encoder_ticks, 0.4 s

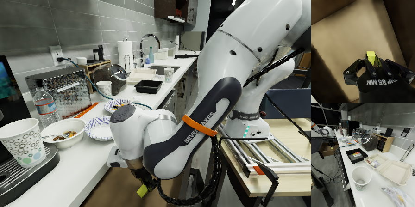R joints -107 -48 139 -117 41 136 -39, 455 256 -135, -15 -13 -98, -67 74 0, 30. Camera 426 613 377, -1 -90 -43, -100 1 0
825,1506,3624,717,2518,3595,1600,30

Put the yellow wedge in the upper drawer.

817,1509,3642,734,2519,3612,1601,44
